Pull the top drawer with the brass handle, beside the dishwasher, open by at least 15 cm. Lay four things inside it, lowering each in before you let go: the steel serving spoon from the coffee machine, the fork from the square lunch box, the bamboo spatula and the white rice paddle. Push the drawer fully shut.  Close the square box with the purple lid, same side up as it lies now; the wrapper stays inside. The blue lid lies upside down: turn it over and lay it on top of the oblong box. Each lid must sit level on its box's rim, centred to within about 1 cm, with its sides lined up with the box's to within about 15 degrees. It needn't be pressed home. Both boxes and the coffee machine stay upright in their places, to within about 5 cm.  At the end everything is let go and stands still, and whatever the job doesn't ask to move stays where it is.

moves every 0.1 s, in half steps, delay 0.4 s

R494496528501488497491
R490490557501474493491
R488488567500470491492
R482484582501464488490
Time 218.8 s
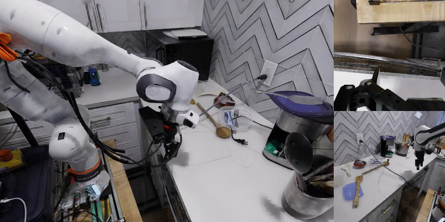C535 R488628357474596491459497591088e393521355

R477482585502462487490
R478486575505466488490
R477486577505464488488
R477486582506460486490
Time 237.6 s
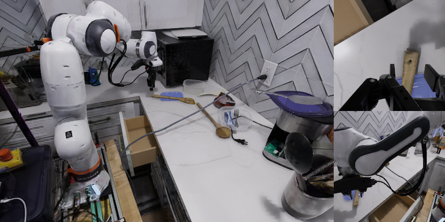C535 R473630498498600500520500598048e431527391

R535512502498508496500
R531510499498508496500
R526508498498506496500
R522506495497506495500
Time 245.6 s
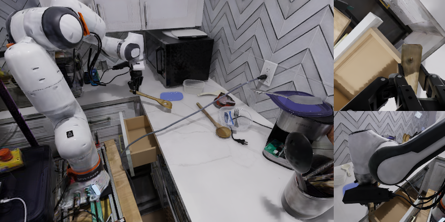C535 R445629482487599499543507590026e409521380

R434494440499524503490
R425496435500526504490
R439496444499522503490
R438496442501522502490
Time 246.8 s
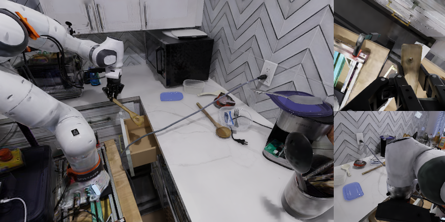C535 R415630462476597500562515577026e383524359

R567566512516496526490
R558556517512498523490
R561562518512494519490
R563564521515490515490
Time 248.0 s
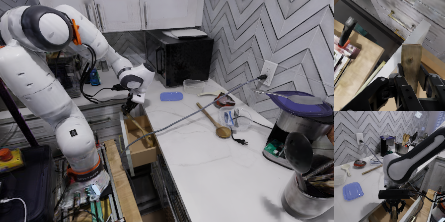C535 R433652457452587512550516585026e407520374

R536592474507470458490
R535596468499474464490
R525578471495482473490
R522574473493486479490
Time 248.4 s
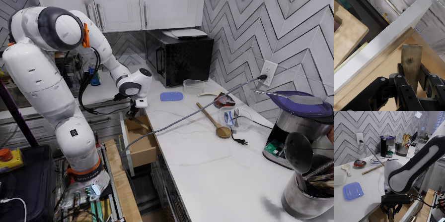C535 R440663458466593515539500592026e412520379

R519568476492492481490
R519566476491494482490
R515550481493498488490
R511544483494500489490
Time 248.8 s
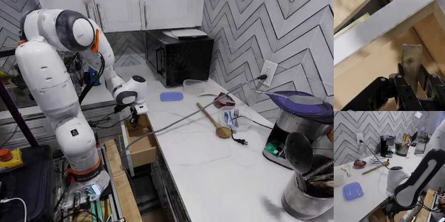C535 R444675454481598511524494597026e419522384

R510538485497502490490
R510534488496502488490
R505530488497502490490
R503528489497502490490
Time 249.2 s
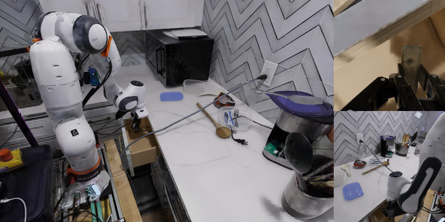C535 R447682451486599506520497598026e425524389

R503524492498502492490
R503524492498502492490
R503522492499502494490
R502520495499502494490
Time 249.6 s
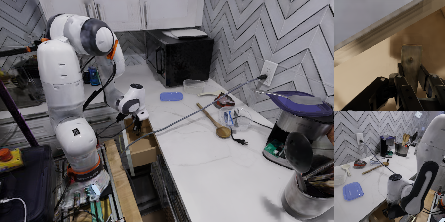C535 R448687449489599503519499598026e428526392

R500516496
R499510498
R498508501
R498506501
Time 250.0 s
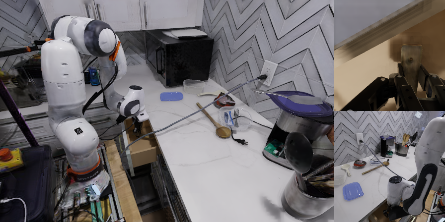C535 R449690448492600501517500598026e430527394

R499506503
R498506501
R497504499
hold
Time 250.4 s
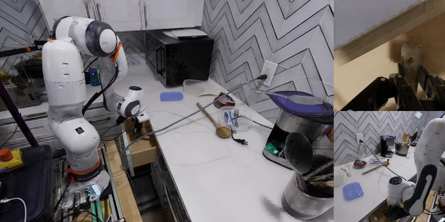C535 R449690447493600501517501598026e430528395

R498500496
hold
hold
hold
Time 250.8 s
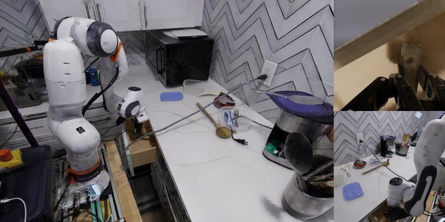C535 R449691448494600502519500598026e430528396

hold
R502498499500500500514
R502498499500500500514
R502498499500500500514
R502498499500500500507
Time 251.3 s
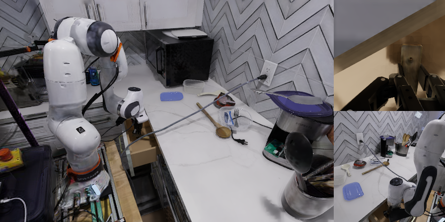C535 R449691448494600502519500598026e430528396

hold
hold
hold
hold
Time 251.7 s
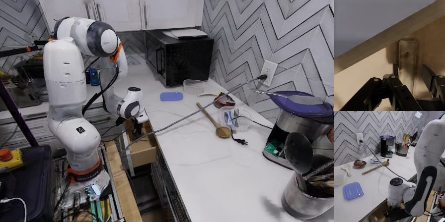C535 R449691448494600501519500598040e430528396

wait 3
R492460502
R485422506
R478384505500498500500
R476358501499494498500
R479340495498490496500
R483334489496486497500
R487332489496484497500
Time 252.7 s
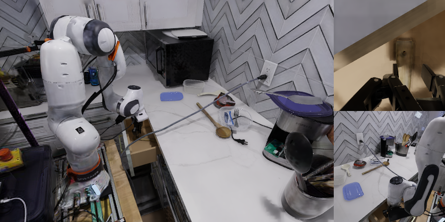C535 R448687449494600502520499598040e427526392

R487332493498484496500
R515342510501482497500
R542356523503482496500
R564394532505484497500
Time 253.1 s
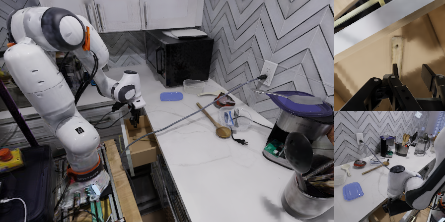C535 R448663449496600500516500599040e409520373

R581432534504486498500
R588462535502488499500
R565482529499490503500
R566490535499490503500
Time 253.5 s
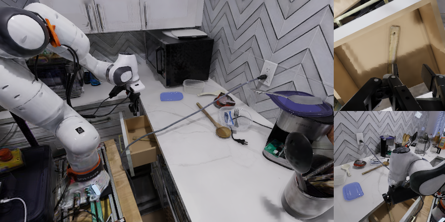C535 R453641451501600503510497599040e397520360

R573490541500490500500
R585488546502490499500
R572492542502490499500
R575494544504490498500
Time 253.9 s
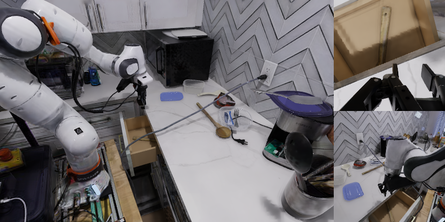C535 R464635454503600506507494600040e399520361

R581494548504490498500
R592490551505490497500
R575494544504490498500
R581496546504490498500
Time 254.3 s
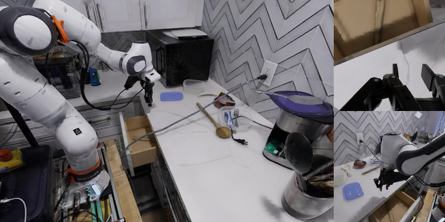C535 R474633457505600507505493600040e404519365

R584496548505490497500
R593492553504490495500
R578496545504490498500
R581496546504490498496
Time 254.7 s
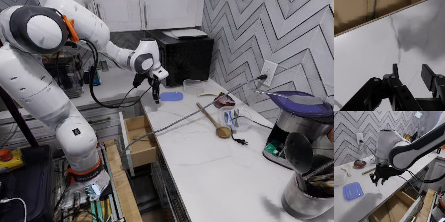C535 R485630460507599510503490599040e409519369

R586496547504490495500
R595494552506490495500
R578498545504490495500
R581500546504490498500
